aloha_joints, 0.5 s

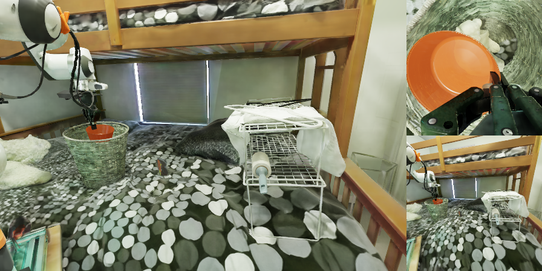R joints 45 25 23 -93 -12 116 47, 289 600 300, -2 -2 -100, -40 92 -1, 4. Camera 210 -486 533, 52 80 -30, 83 -55 -4
[0.787, 0.435, 0.398, -1.630, -0.202, 2.020, 0.821, 0.05]

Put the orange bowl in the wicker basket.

[0.809, 0.541, 0.361, -1.730, -0.263, 2.244, 0.899, 0.00]
